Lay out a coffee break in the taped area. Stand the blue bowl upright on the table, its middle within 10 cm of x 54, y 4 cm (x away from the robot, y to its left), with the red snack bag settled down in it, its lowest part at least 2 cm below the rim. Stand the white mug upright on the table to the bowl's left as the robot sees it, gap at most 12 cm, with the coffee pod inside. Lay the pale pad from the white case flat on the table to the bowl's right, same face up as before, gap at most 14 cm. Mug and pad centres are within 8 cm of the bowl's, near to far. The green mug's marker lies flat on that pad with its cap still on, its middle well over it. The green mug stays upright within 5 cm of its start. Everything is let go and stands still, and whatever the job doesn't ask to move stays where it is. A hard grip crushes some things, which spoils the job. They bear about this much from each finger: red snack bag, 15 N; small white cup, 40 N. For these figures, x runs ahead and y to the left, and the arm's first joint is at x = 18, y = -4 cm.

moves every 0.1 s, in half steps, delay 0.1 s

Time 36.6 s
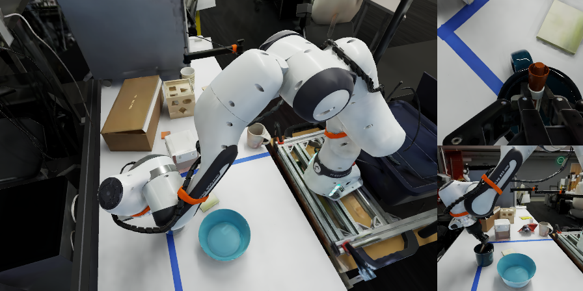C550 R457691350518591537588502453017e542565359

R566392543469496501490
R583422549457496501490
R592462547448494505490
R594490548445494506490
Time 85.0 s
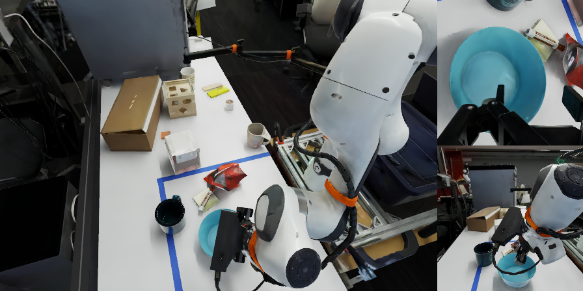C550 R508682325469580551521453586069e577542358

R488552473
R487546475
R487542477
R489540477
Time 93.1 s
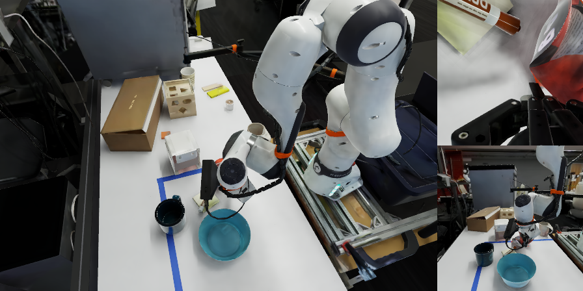C550 R512708381503589545506455589000e561547373

R496500499
R496500499
R496500499
R496500499
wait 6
R517498498
R531498497
R549498503
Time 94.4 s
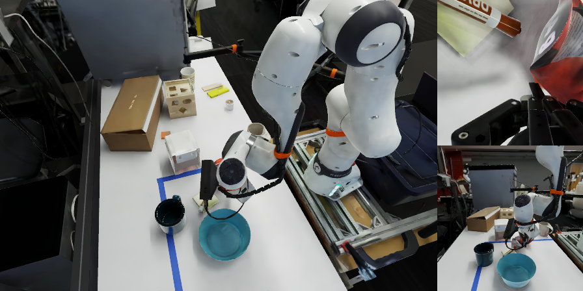C550 R511708381503589545506455589000e561547373

R564498506
R560494515
R550490523
R532484532
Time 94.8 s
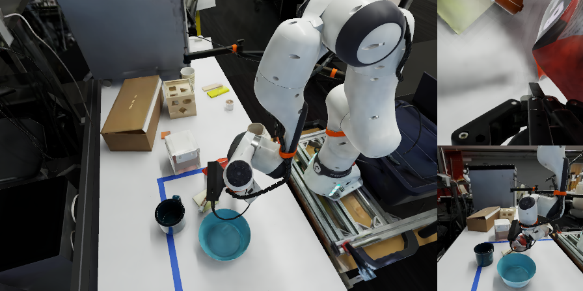C550 R518710382504589546504454589000e561547373

R517482535499504504500
R511482535497504503500
R506484536497504503500
R508486526497504503500
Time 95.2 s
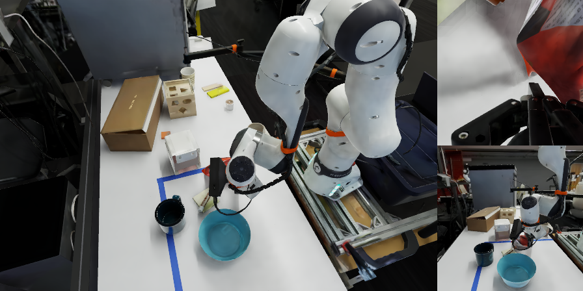C550 R519710387504588547504453588000e562546374

R507486524
R507486522
R505488522
R506488518
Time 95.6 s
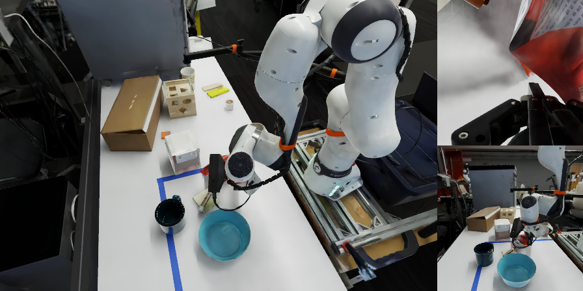C550 R518709391504588547506453588000e561546375

R506488518
R506488518
R504488519
R504488519
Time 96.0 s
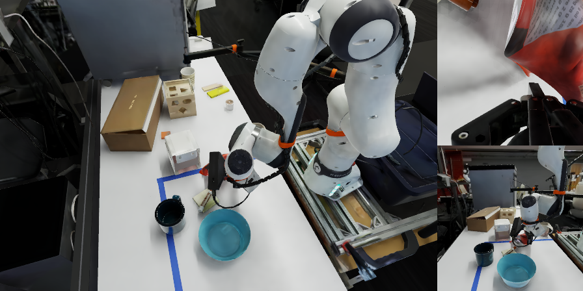C550 R518709393504588547506453588000e561546376

R505488513
R504488509
R505488505
R505488503
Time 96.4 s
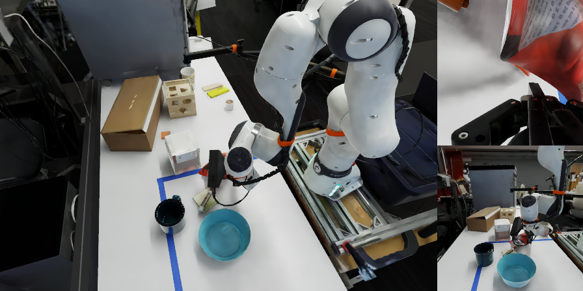C550 R518709395504588547506453588000e561546377

R505488503
R505488503
R505488503
R508490502
R508492502
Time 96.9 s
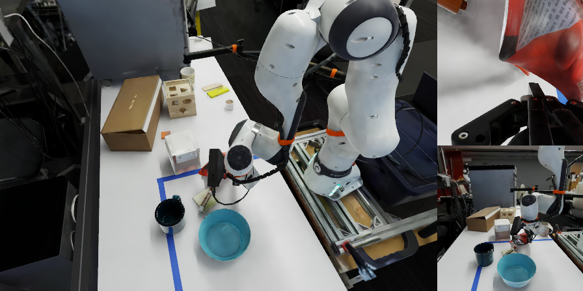C550 R518709395504589546506454589000e562546377

R506496499
R504498499
hold
hold
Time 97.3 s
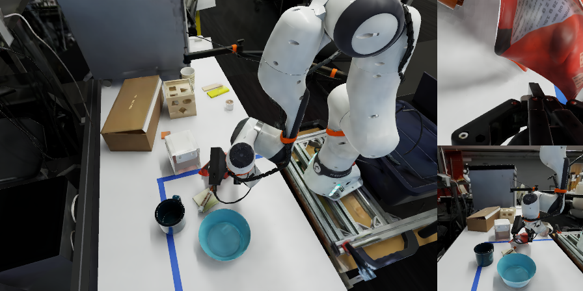C550 R519707395503589545507455589000e564545378

hold
R498504500
R498504500
R498504500
R498504500
R498504500
R498504500
R502498484
R503492466
R500478447506498499540
R495466431512498501540
R479448440526496502540
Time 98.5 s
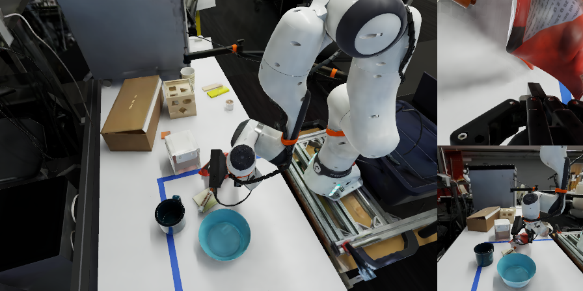C550 R519707391503589545506455589007e565544376

R459434452540496503540
R446432467546498504540
R438434474548498505540
R446452486542500503540
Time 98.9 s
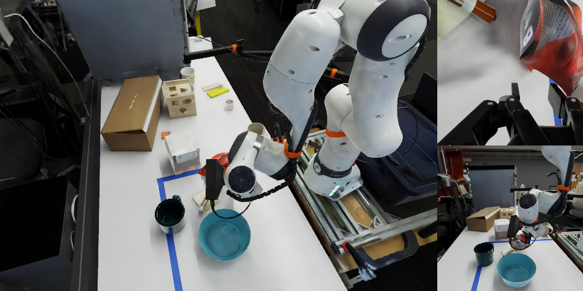C550 R513699385499581559502441581044e567544371

R455470492536502502540
R468486497531504501531
R478496499522506501522
R480498500520504500513
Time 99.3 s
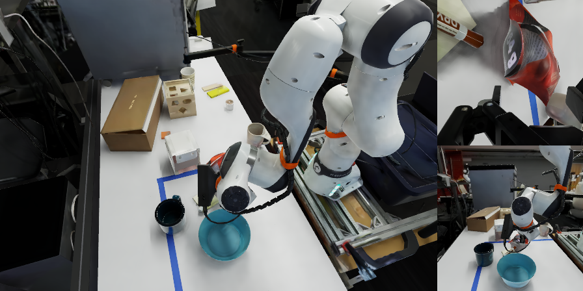C550 R507694384497571570501430571080e565545367

R480496500518504502500
R479494502520502502500
R477492501520502504500
R478492499520502504500
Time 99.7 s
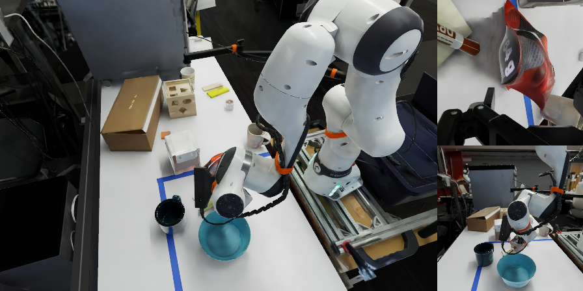C550 R504694385498567574500426567088e561548365

R482494498516502503500
R489494495512502503500
R493494496509502504500
R495494497509502504500
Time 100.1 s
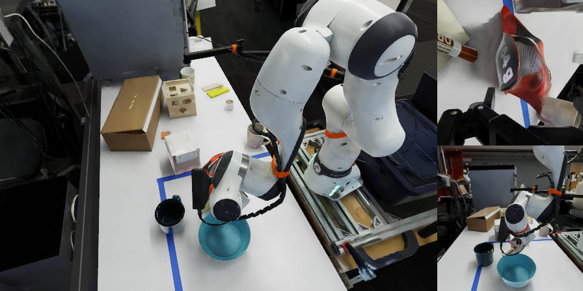C550 R503694385498565576500424565088e559549364

R495492497509502504500
R495494495508502502500
R497498495
hold
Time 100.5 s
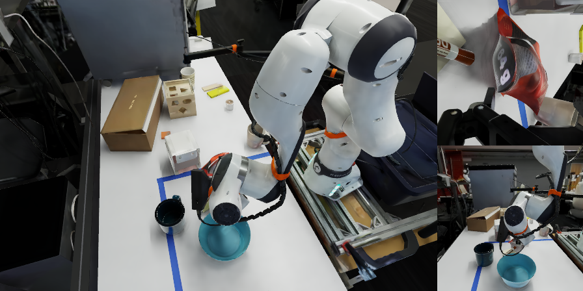C550 R502693385497562578502422562088e559549363

hold
hold
hold
hold
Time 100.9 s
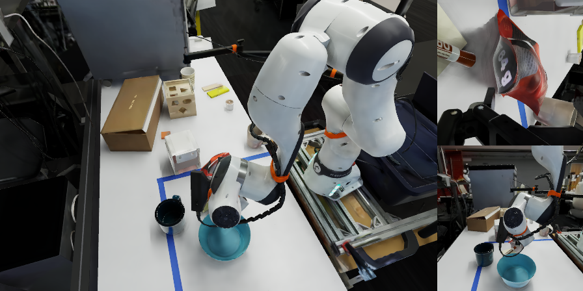C550 R502693385497561579502421561088e558550363

hold
R504516511500500500500
R503532521502500500500
R502548535
R500556545502498500500
R496556546
R493546531
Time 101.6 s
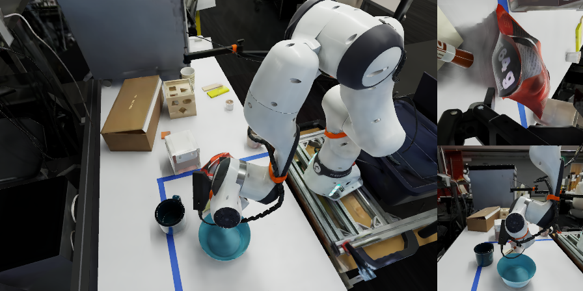C550 R503697389497559581502419559088e555553362

R490538525
R489532520
R490530518
R490528518
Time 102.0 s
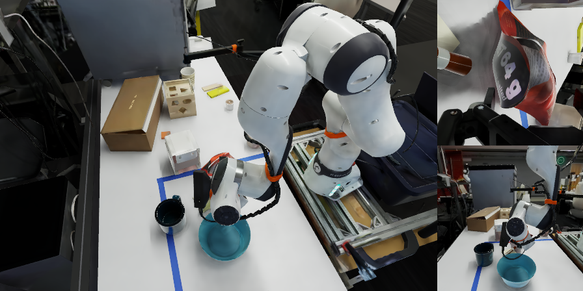C550 R503701393498558582502418558088e551555362

R492528517
R492528517
R492528517
R493526515
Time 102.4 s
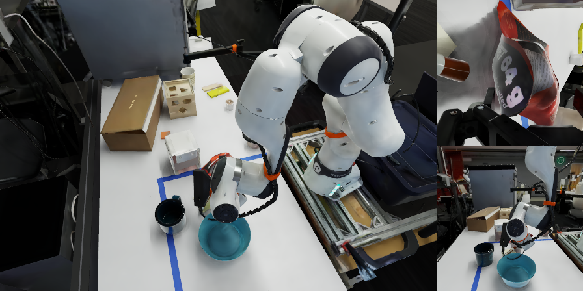C550 R502703395498558582502418558088e550556363

R493522511
R494518507
R495516503494498501500
R494514501494498501500
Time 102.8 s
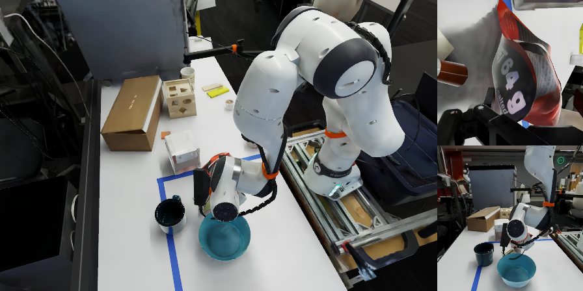C550 R502705397498558582502419558088e549557363

R495512503
R498508502
R500504502
hold
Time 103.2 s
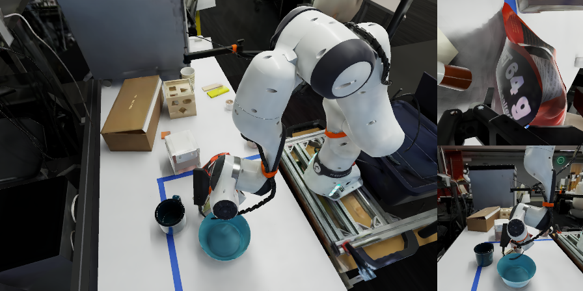C550 R502706397497560580502420560088e548557363

hold
hold
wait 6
R500498498500500500483
R500498498500500500483
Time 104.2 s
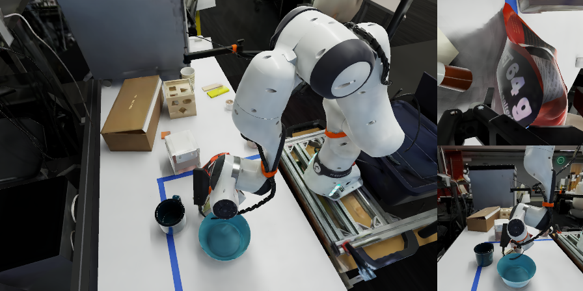C550 R501706397497560580502420560087e548558363

R500498498500500500486
R500498498
R502498498
R502498498
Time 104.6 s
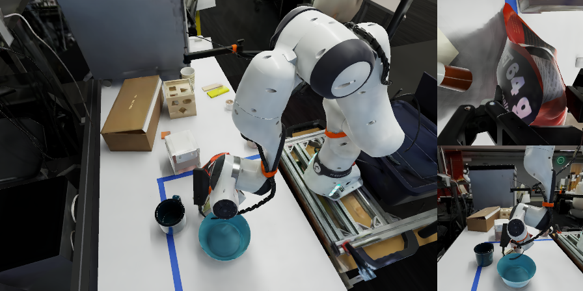C550 R501706397497560580502420560072e548557363

R502498498
R502498498
R502498498
R502498498
R502498498
R502498498
R502498498
R502498498
R502498500
R502494500
R502490500
R502484500
R502478500
R502478500
R502480500
R503484503
R505488503
